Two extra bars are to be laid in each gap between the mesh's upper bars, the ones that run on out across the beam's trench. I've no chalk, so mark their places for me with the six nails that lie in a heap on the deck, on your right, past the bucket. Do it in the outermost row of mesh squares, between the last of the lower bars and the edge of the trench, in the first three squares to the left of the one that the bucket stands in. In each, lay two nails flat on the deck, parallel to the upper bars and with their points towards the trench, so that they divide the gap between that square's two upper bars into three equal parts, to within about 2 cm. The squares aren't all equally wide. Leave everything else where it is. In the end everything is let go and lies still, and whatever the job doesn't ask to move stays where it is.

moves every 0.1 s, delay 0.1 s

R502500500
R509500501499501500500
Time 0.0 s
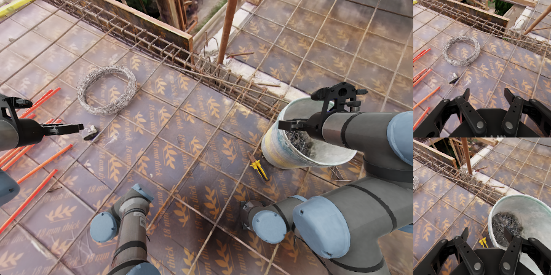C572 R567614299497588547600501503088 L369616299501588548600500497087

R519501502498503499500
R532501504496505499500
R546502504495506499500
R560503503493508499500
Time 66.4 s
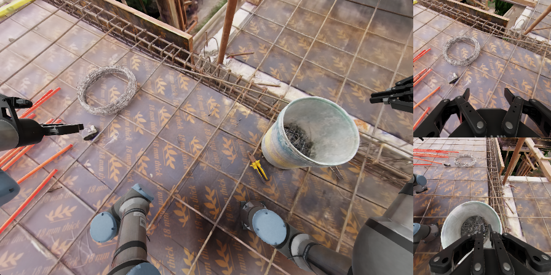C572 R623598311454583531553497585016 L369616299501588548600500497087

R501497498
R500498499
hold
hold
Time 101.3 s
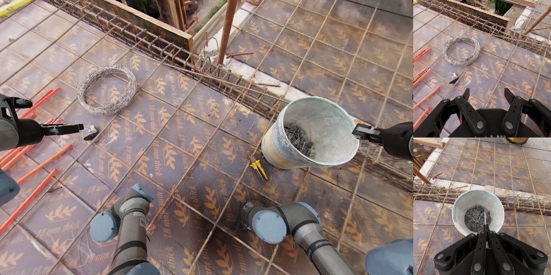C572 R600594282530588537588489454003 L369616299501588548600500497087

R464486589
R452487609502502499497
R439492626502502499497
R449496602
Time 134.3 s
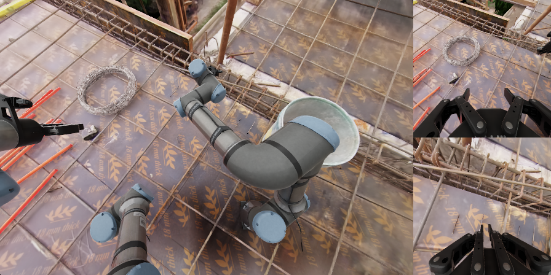C572 R506689376525596515595479476016 L369616299501588548600500497087

R572446480481476501500
R555458484486481501500
R556457484486481503500
R558457483486480504500
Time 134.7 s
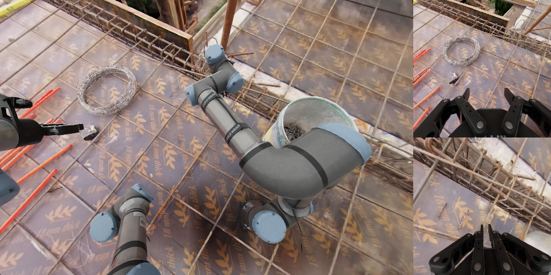C572 R522679371522597505597478497016 L369616299501588548600500497087

R563453481485478506500
R568449478485477507500
R571447476485476509500
R555458480489481508500
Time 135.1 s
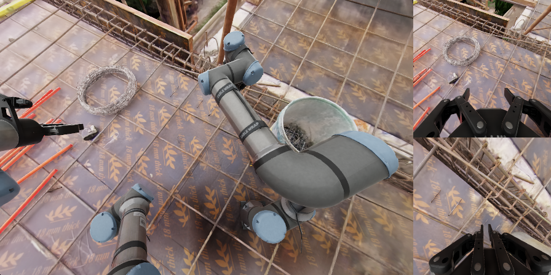C572 R537668367518598496597483517016 L369616299501588548600500497087

R555457479489481509500
R556456477491480510500
R561452475491479512500
R565449471491477514500
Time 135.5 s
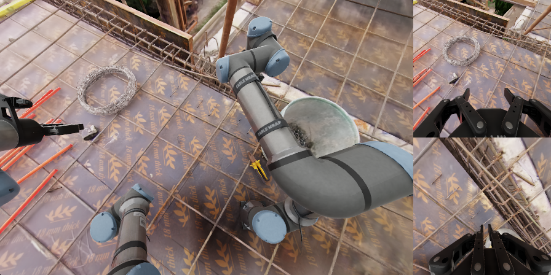C572 R550658361511599489594493534016 L369616299501588548600500497087

R567447469492476515500
R552458475494481512500
R552458473496481513500
R552456471497481513500
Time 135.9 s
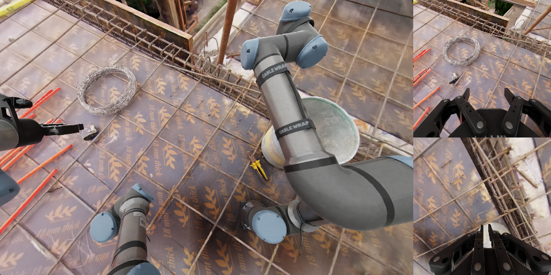C572 R565647354502599484586507551016 L369616299501588548600500497087

R557452466499479515500
R561449463500477517500
R562447459501477518500
R548459468502482514500
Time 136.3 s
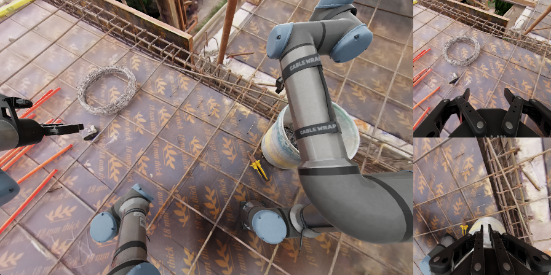C572 R579637346492598482574518565016 L369616299501588548600500497087

R547458466503482514500
R548457464504482514500
R553453460506480516500
R556450456508479517500
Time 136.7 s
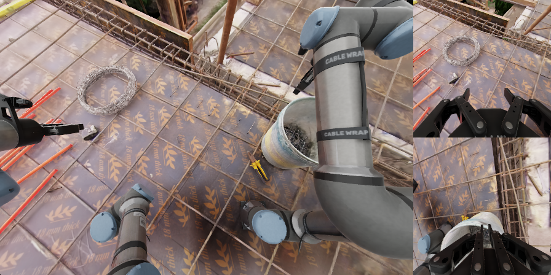C572 R590627338483597482561524576016 L369616299501588548600500497087

R558448453510479518500
R545459463508484513500
R545458462510484513500
R546457461512484513500
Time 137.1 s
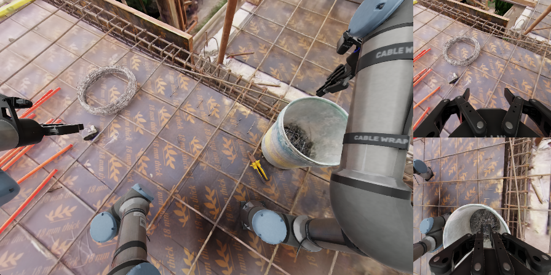C572 R603616328473595486544526586016 L369616299501588548600500497087

R551453457514482513500
R555450454517481514500
R557448452519480513500
R544461463515485510500
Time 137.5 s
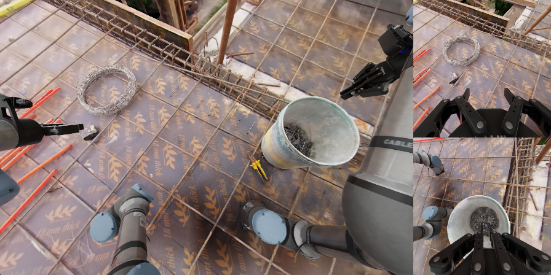C572 R615605318464593492528519594016 L369616299501588548600500497087

R544461462516485509500
R531472473512490506500
R521480481508493504500
R512488489505496502500
